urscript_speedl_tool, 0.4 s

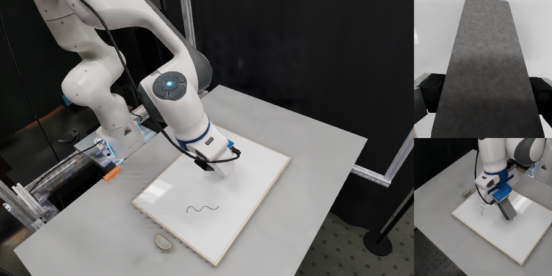R -47 557 486, 17 97 15, 68 0 -74, 49. Camera 667, -6 70 72, 100 9 0

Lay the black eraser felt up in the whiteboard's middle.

speedl(in_tool([-0.048, 0.001, 0.041, 0.01, 0.73, -0.01]), a=5)
rq_move(237)
